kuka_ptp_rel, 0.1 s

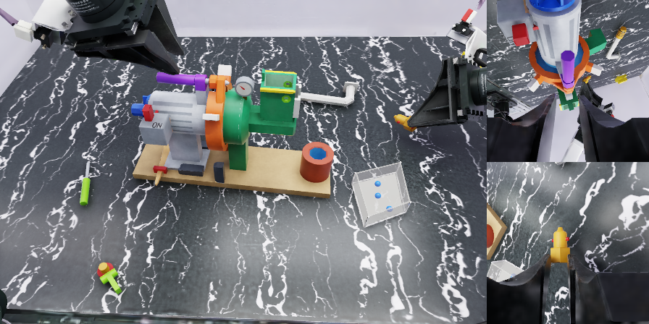R joints -14 110 66 -21 -52 -23, 398 -277 56, 43 70 -57, 52 -71 -48, 21. L joints -21 93 93 -73 10 -106, 309 122 222, 22 -27 -94, 96 -9 25, 27. Camera -104 -8 483, 67 5 -74, 6 -100 -2

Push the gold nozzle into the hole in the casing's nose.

R: PTP_REL {A1 0.53, A2 -2.60, A3 -2.50, A4 1.81, A5 0.25, A6 -2.00}
R: GRIP(0.0)
L: GRIP(27.9)
